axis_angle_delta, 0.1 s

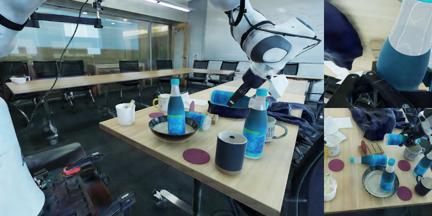R 772 -24 136, 14 58 -80, -96 -13 -26, 66. Camera 91 -380 325, 60 74 -30, 78 -62 0

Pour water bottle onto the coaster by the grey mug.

rotation: -0.82 0.56 -0.09 0.1; gripper: 2.6
